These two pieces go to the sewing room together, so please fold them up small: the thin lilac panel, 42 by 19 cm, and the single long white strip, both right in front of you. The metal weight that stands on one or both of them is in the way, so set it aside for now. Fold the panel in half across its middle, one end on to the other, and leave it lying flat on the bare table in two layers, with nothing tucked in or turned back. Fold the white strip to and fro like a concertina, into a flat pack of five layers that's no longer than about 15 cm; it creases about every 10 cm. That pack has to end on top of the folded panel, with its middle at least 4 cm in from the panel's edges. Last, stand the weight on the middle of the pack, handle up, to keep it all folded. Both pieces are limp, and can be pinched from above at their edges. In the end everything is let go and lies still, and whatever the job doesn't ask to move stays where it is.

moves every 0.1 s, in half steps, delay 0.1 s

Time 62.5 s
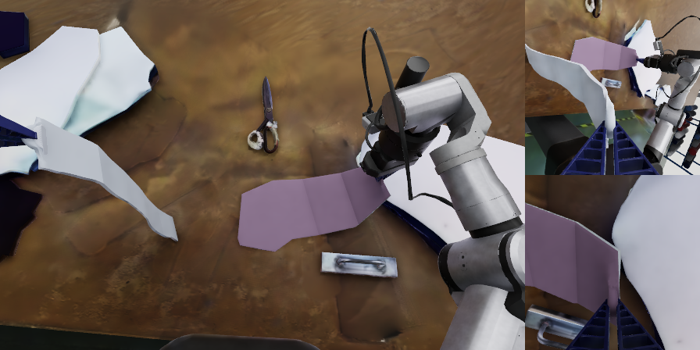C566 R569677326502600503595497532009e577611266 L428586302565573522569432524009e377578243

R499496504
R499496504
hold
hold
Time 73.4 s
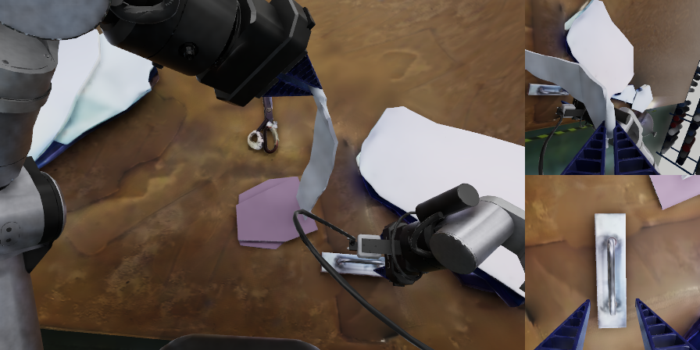C566 R561686281473596502509501600049e605590226 L515580315568570521567429521009e429573272

hold
hold
hold
hold
hold
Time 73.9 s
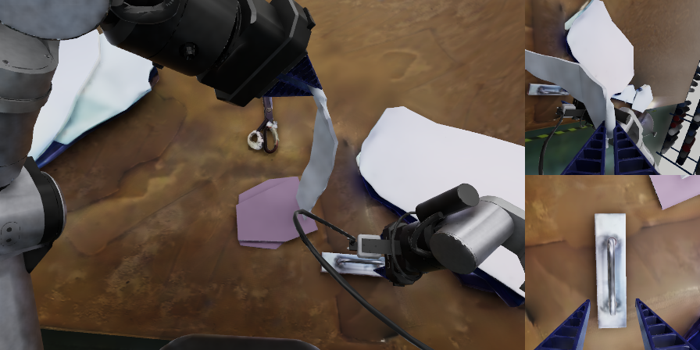C566 R561686281473596502509501600049e605590226 L515580315568570521567429521009e429573272

hold
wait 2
L476514496
L451528489500498500491
L440530486499498502491
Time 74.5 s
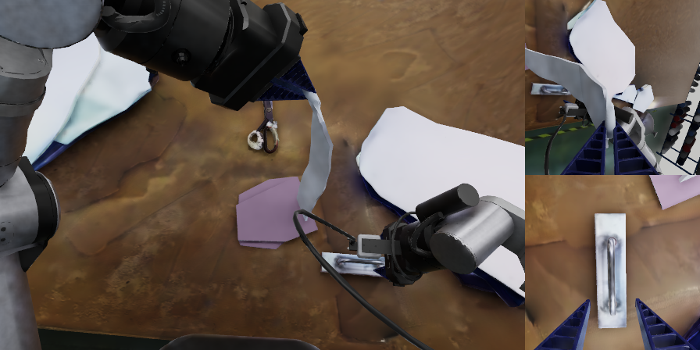C566 R561686281473596502509501600049e605590226 L509583314568570521567429523009e424575273

L442528478498500506491
L440520477498500506491
L438514477
L435514478499502504491
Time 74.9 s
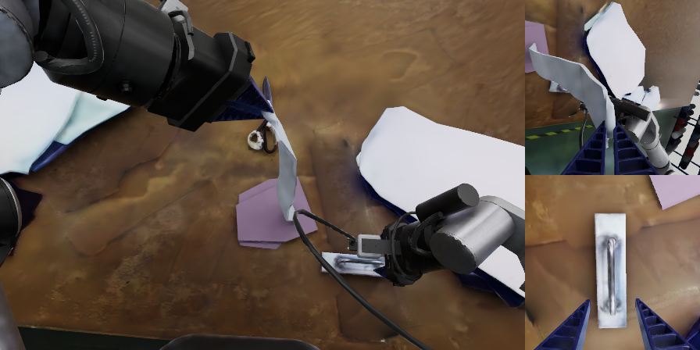C566 R561686281473596502509501600049e605590226 L497587310566572521569431523009e411579272

L435516478498502506491
L441524480498500508491
L443532480497500510491
L461550485496500515491
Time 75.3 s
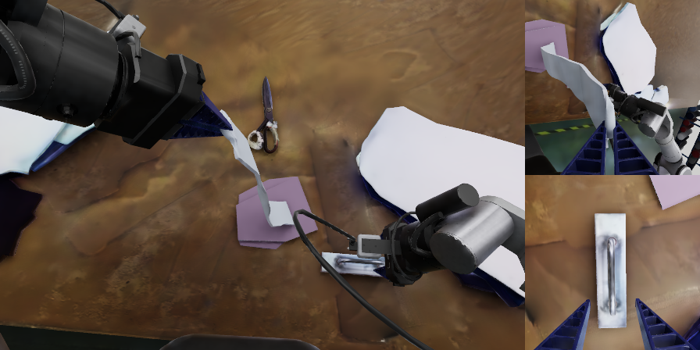C566 R561686281473596502509501600049e605590226 L485591306562576520572435524009e403581270

L476560489495500519491
L506556500495502517491
L530544510496502514491
L552524516498500508491e542484512
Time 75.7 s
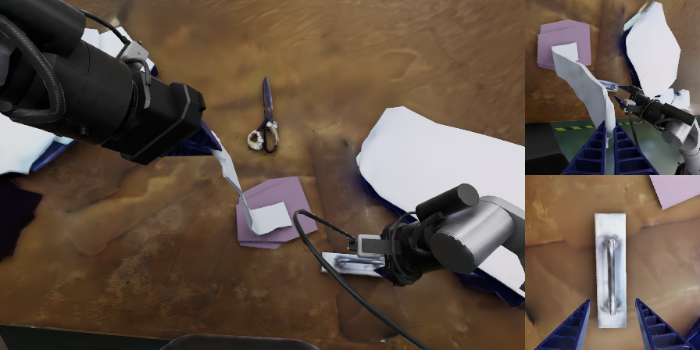C566 R561686281473596502509501600049e605590226 L484603306552584516580445526009e404582271

L561510519e547480511
L565506520
L563510521499500504491
L563516521498500506491
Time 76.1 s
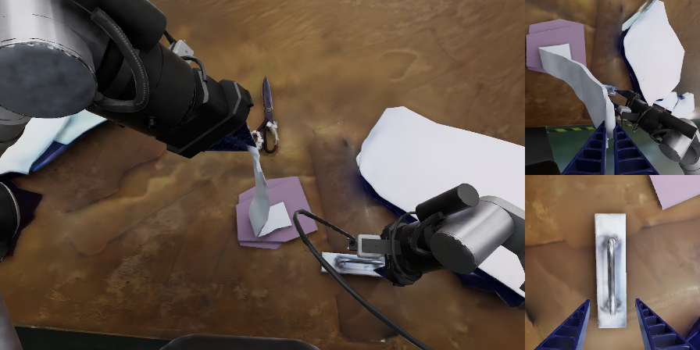C566 R561686281473596502509501600049e605590226 L496605309551585516580447527009e413581274

L561522519498500508491
L557530520498500508491
L553534519497500510491
L547542517497500512491
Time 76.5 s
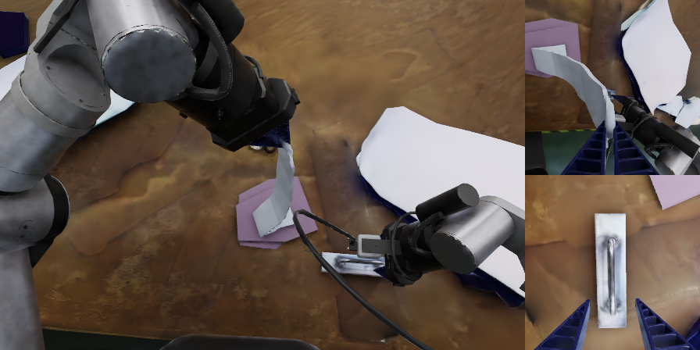C566 R561686281473596502509501600049e605590226 L510612314545588514584453528009e430580276

L544546514496500514491
L530556512497500510491
L518562509
L488552499498498506491
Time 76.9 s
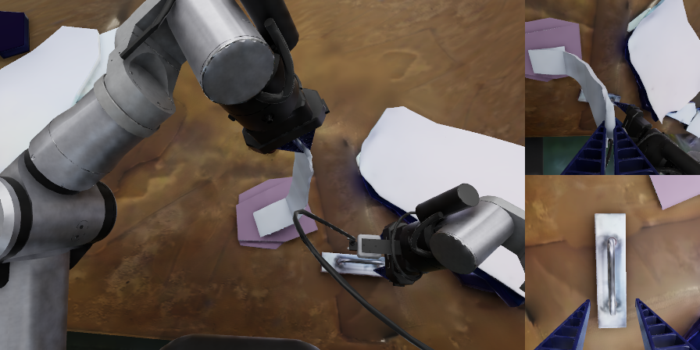C566 R561686281473596502509501600049e605590226 L516623316539591513586459529009e438583277

L464538486497500510491
L446518483498502508491
L437512481497502510491
L434512478497500510491
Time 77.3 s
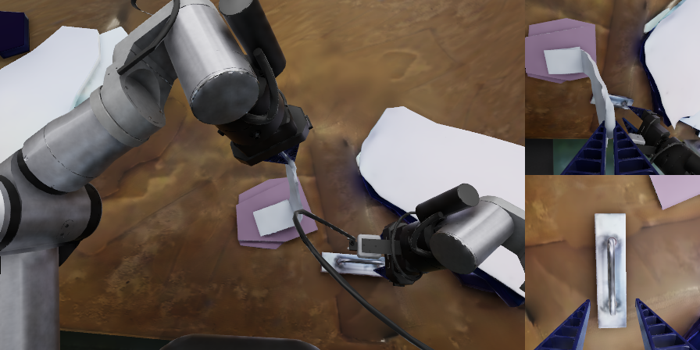C566 R561686281473596502509501600049e605590226 L508628314534593511589464529009e432585278

L436516476495500509491
L438524477495502511491
L440526477496502514491
L443536480496500515491
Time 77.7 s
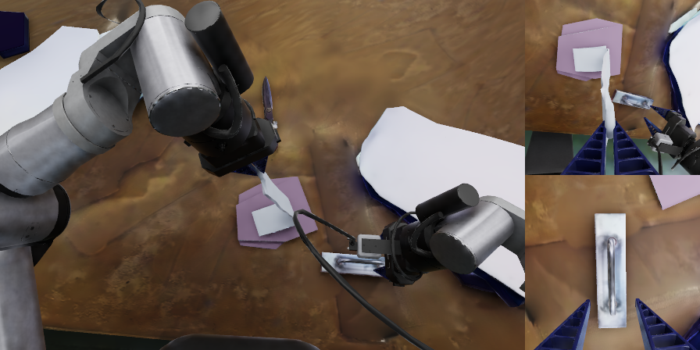C566 R561686281473596502509501600049e605590226 L493632309526596508591473530009e422586278

L449546482496500515491
L462558486494500515491e484502498
L474566491494500515491e496502499
L511548505497502510491
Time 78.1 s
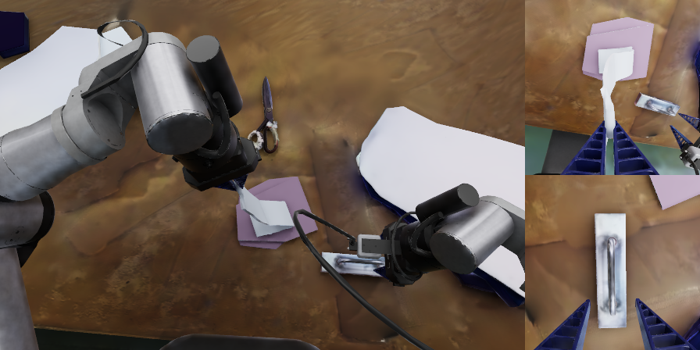C566 R561686281473596502509501600049e605590226 L486641306516599505593483532009e419587278

L544528514
L561514519
L563510521
L564516524
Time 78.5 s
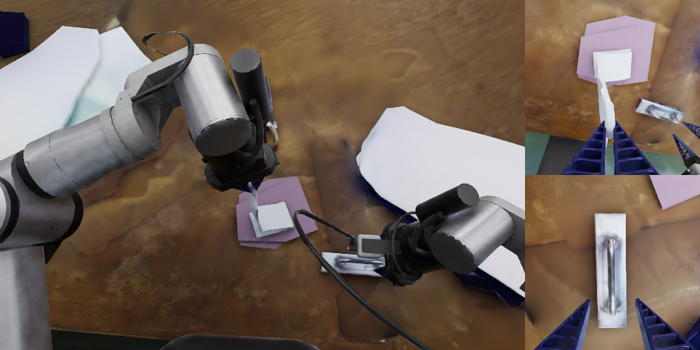C566 R561686281473596502509501600049e605590226 L495647309514599504594486531009e429589279

L560522523
L554530521502498499491
L552536520
L545546516501500496491
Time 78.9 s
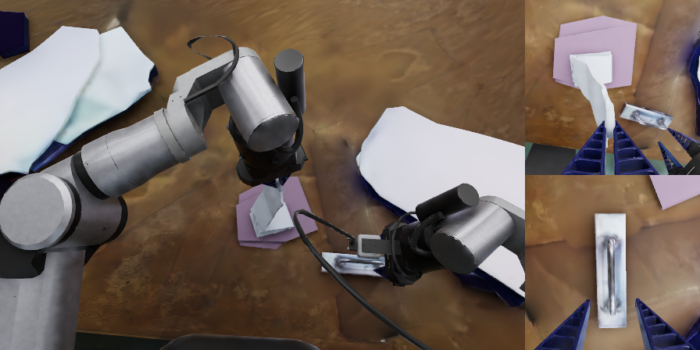C566 R561686281473596502509501600049e605590226 L509654313514599505594485531009e443593279

L539554515
L524562511
L517566507
L484554498
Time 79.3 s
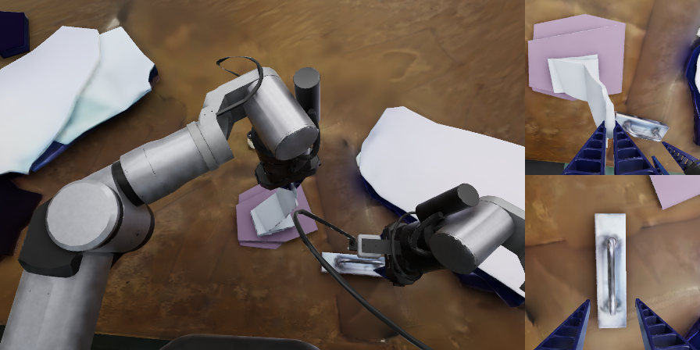C566 R561686281473596502509501600049e605590226 L515664315516599505594483531009e448598279

L458538487499500502491
L441524482498500506491
L438518477498502508491
L437524479498502508491
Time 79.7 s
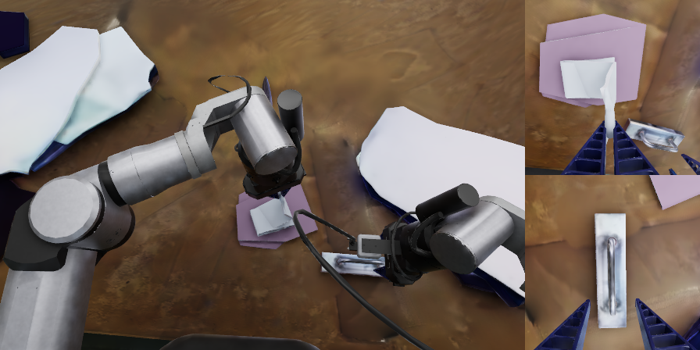C566 R561686281473596502509501600049e605590226 L504672312513599504594486532009e438601281

L439534479498502508491
L447544481498502508491
L453548483498500508491
L461556485496500507491
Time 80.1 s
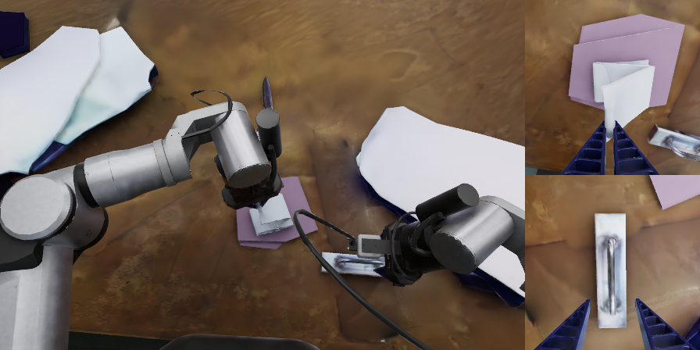C566 R561686281473596502509501600049e605590226 L494678309508600503595491531009e430603282

L466562489496502507491e485538500
L481538493e494528500
L496534493499500504491
L502540499499500504491
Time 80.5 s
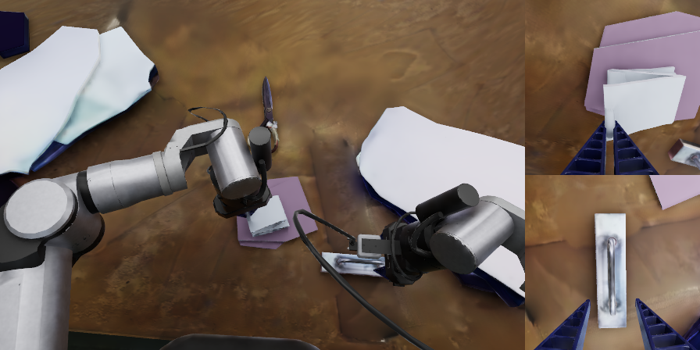C566 R561686281473596502509501600049e605590226 L489689307504600501595496531009e428609282

L499546498
L498526501
L500520500499500502491
L502522501
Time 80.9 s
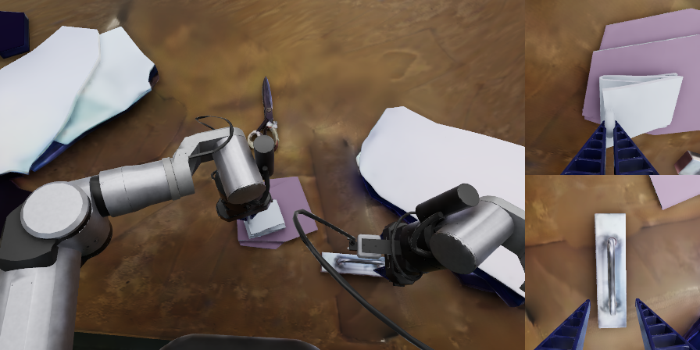C566 R561686281473596502509501600049e605590226 L489695307502600500595498532009e430612282

L500524500499502502491
L500518500
L502516501
L500516500499500502491
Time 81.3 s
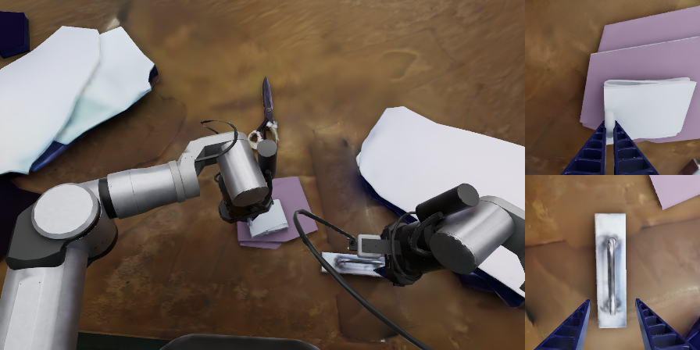C566 R561686281473596502509501600049e605590226 L489699307501600500595499531009e431614282

L500516500
L500516500
L499510502
L500504500
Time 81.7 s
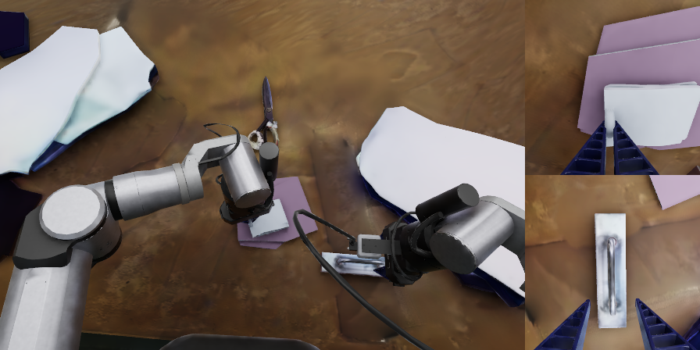C566 R561686281473596502509501600049e605590226 L489701307500600500595500532009e433616282

hold
hold
L500502500499500502521
L500502500499500502521
L498500499500502500516
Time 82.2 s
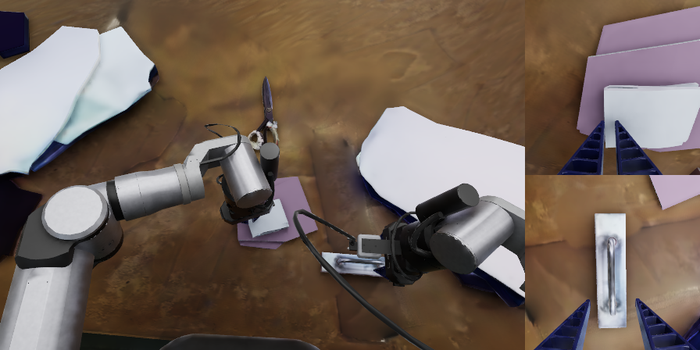C566 R561686281473596502509501600049e605590226 L489702307500600499595501532027e433616282

hold
hold
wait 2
R498510499 L498470499
R496520499 L496440501
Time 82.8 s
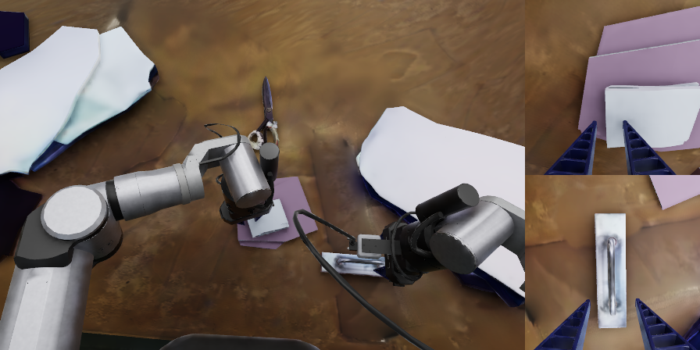C566 R561686281473596502509501600049e605591226 L489700306499600499595501531029e432614282

R492526498 L496426505
R492530498 L474440503501502496500
R490536497 L451452503502506494500
R494524498 L464476503
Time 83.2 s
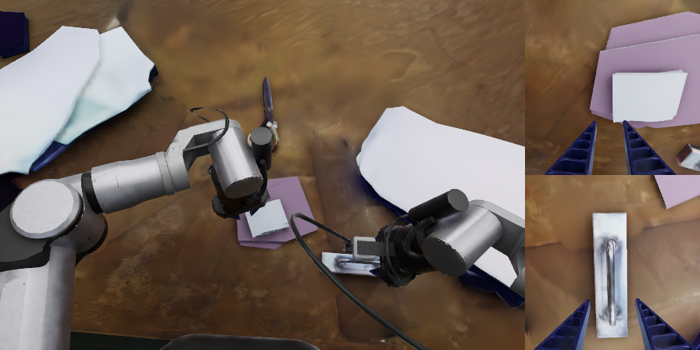C566 R560693281473596502509501600049e605593228 L483687308502600500596498529029e425608282

R494524498 L466488497501504496500
R494532500 L449488498502506494500
R493538496 L437486504500506494500e428506484
R492538498 L442488501500506492500e432508482
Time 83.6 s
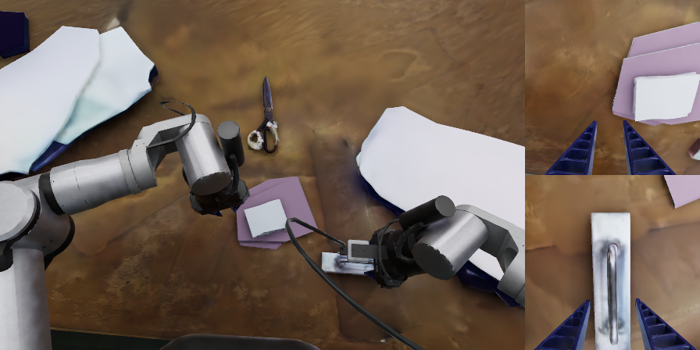C566 R559698280473596502509501600049e604595231 L474685308505600500597495525029e413607280

R494522498 L437488502502506492500
R498506499 L439486502502506492500
L442486501500506492500
L439486502500506494500
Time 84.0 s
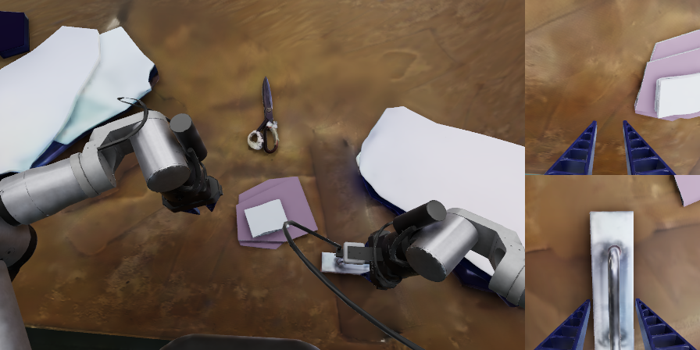C566 R558701280473596502509501600049e604596232 L462683309510599500597490521029e401606275

L439486502502506494500
L439486502502506492500
L465492501
L470494502501500496500
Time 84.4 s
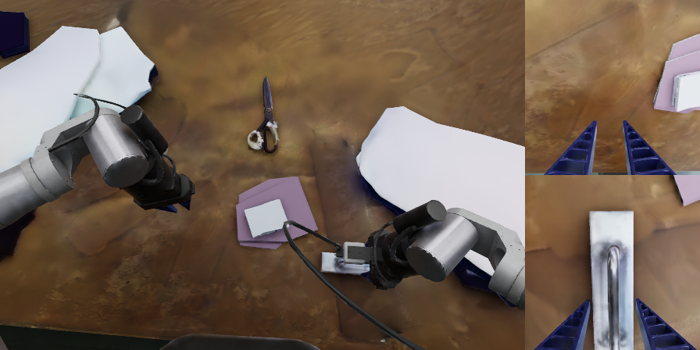C566 R558701280473596502509501600049e604596232 L449680309515599500597485517029e390605269

L466490501501504496500
L460490504501502496500e473506478
L479494501e485508488
L481498501501500498500
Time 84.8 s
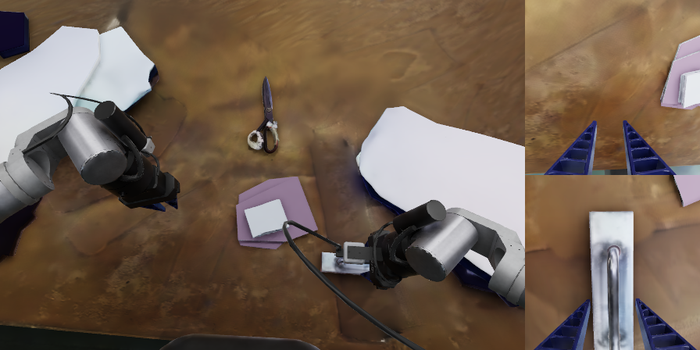C566 R558701280473596502509501600049e604597232 L443679309518598501597482515029e386605266

L479494501
L479494502501502498500
L485496502
L485496502
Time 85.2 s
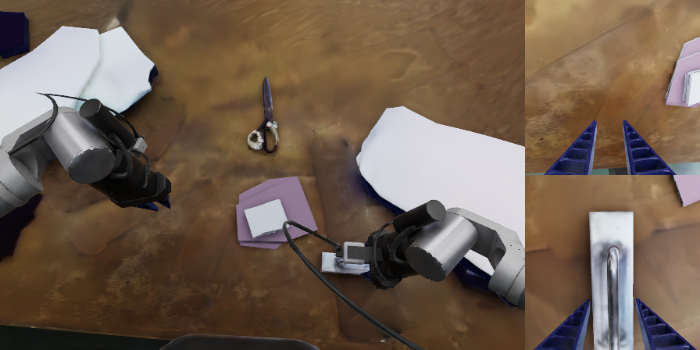C566 R558701280473596502509501600049e604597232 L440678309519598500597481513029e384605264

L485496500501502498500
L485496500
L487496503
L493496502
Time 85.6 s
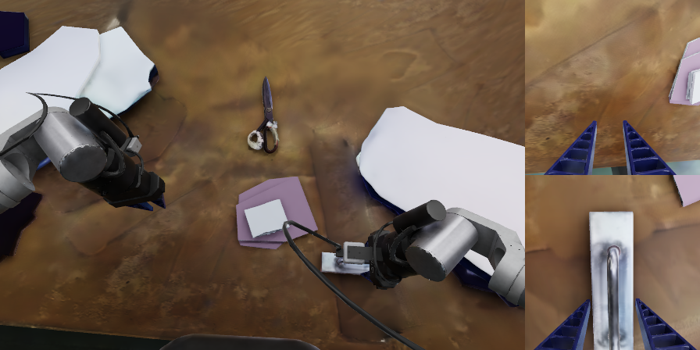C566 R558701280473596502509501600049e604597232 L437677310520598500597480512029e382604262

L496498501
hold
hold
R500500500500500500460
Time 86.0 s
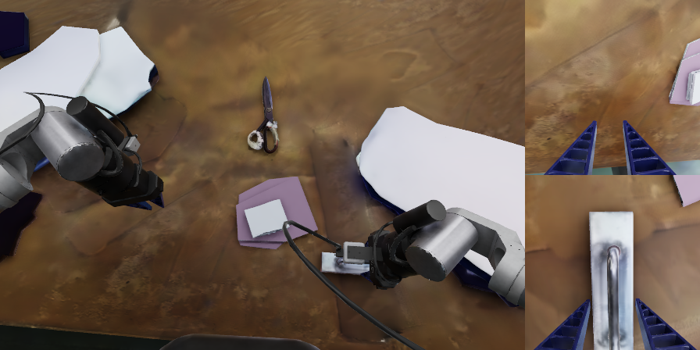C566 R558701280473596502509501600049e604597232 L437677310520598500597480513029e382604262

R500500500500500500460
R500500500500500500465
R500500500500500500485
R500500500500500500492
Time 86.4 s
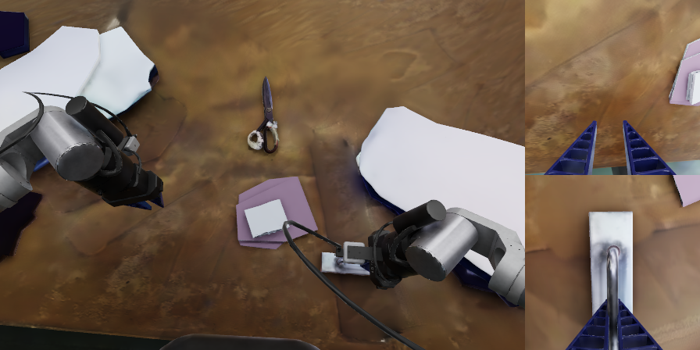C566 R558701280473596502509501600009e604596232 L437677310520598501597480513029e382604262

R500500500500500500492
R500500500500500500492
R500472500
R500444500
R495424509504498501492
R491422516506496502492
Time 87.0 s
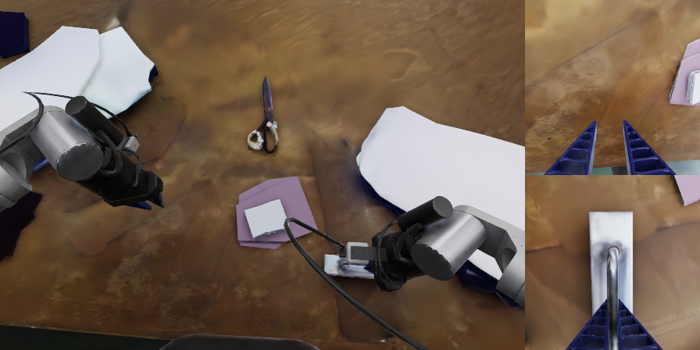C566 R559693279473596500509503600009e604594231 L437677310520598501597480513029e382604262

R473440522504492501492
R454454533504490499492
R438472539504490501492
R439484541504490501492
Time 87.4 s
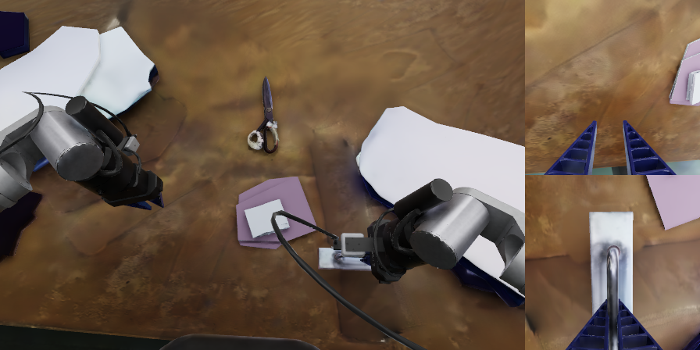C566 R551685283474596499503502600009e602593235 L437677310520598501597480513029e382604262

R440492539502488501492
R439492541504488501492e475526555
R438490543504490501492e471528552
R438492539504492501492
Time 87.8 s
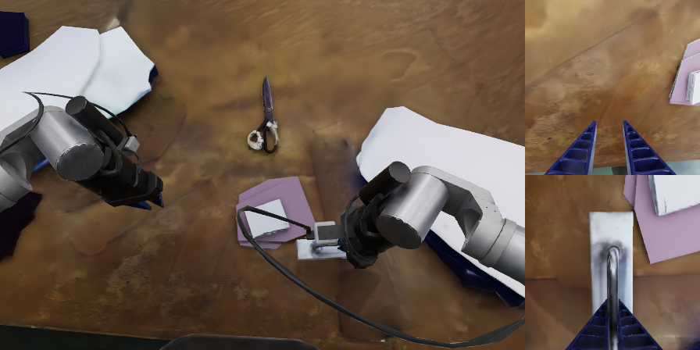C566 R538685290474596496494503600009e596597246 L437677310520598501597480513029e382604262

R438492539504490501492
R439490541504490501492
R438488543504490501492
R439488541504490501492
